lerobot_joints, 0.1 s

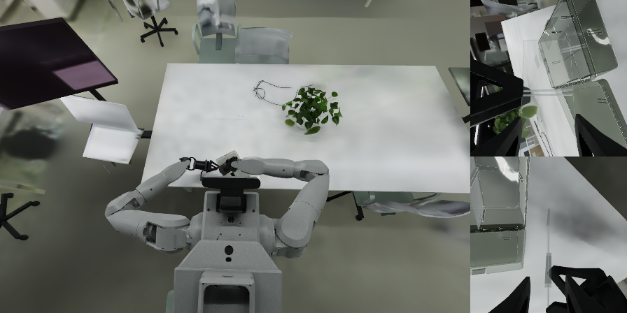R joints -60 -35 92 115 61 37 49, 397 89 140, 10 40 -91, -63 73 26, 31. L joints 18 61 -52 -104 -70 -45 -14, 418 128 125, 2 -92 -39, 12 39 -91, 46. Camera 1 -17 1339, 38 2 -92, 3 -100 -1
{"right_j1.pos": -59.9, "right_j2.pos": -35.5, "right_j3.pos": 92.3, "right_j4.pos": 115.0, "right_j5.pos": 61.2, "right_j6.pos": 36.5, "right_j7.pos": 49.2, "right_grip.pos": 34, "left_j1.pos": 17.6, "left_j2.pos": 61.0, "left_j3.pos": -51.7, "left_j4.pos": -104.0, "left_j5.pos": -69.7, "left_j6.pos": -45.2, "left_j7.pos": -14.1, "left_grip.pos": 52}

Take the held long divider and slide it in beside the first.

{"right_j1.pos": -59.6, "right_j2.pos": -34.7, "right_j3.pos": 92.6, "right_j4.pos": 114.2, "right_j5.pos": 61.6, "right_j6.pos": 36.5, "right_j7.pos": 49.3, "right_grip.pos": 36, "left_j1.pos": 17.6, "left_j2.pos": 61.0, "left_j3.pos": -51.7, "left_j4.pos": -104.0, "left_j5.pos": -69.7, "left_j6.pos": -45.2, "left_j7.pos": -14.1, "left_grip.pos": 47}
